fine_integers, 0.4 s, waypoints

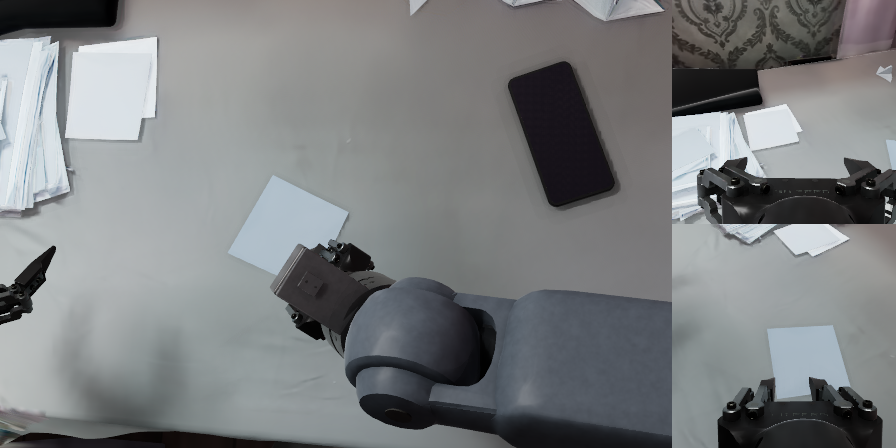R 290 49 50, 31 52 -80, 86 -51 0, 37. L 307 336 144, 79 -20 -58, -26 -96 -3, 103. Camera 172 -190 852, 20 25 -95, 7 -97 -24
29036,4930,5019,-23532,-13502,-7951,3668,30678,33645,14422,26834,-3810,13878,10320

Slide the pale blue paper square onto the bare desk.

29224,9815,3704,-22930,-14665,-7177,2774,30678,33645,14422,26834,-3810,13878,10320
